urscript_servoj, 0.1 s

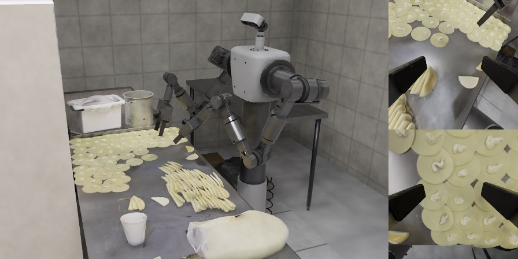R joints 121 -71 -81 -115 22 130 2, 406 -425 62, 29 1 -96, -1 -100 -1, 94. L joints -95 -115 159 -118 10 99 -14, 370 -98 141, 34 -61 -72, -79 -60 13, 94. Camera 942 1679 862, -32 -88 -34, -94 34 0
servoj([2.1105, -1.2394, -1.4222, -2.0018, 0.3841, 2.2746, 0.0358]) # right
rq_move(0) # right
servoj([-1.6600, -2.0113, 2.7831, -2.0522, 0.1734, 1.7216, -0.2480]) # left
rq_move(0) # left

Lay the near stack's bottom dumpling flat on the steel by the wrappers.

servoj([-1.6968, -1.9764, 2.6817, -1.9892, 0.2813, 1.7281, -0.3881]) # left
